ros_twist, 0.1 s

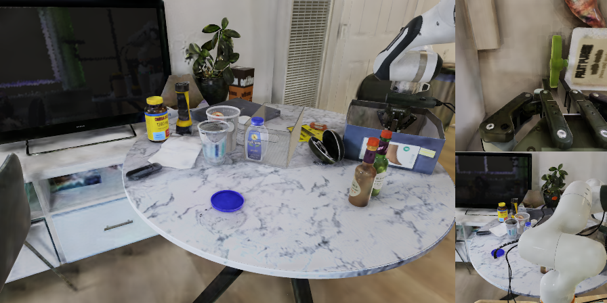R 530 -526 18, 0 1 -100, 89 46 0, 18. Camera 152 596 460, 69 -56 -46, -63 -77 1

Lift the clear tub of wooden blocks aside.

twist: {linear: {x: 0.000, y: -0.006, z: 0.001}, angular: {x: 0.00, y: 0.00, z: 0.00}}
gripper: {position: 0.025}
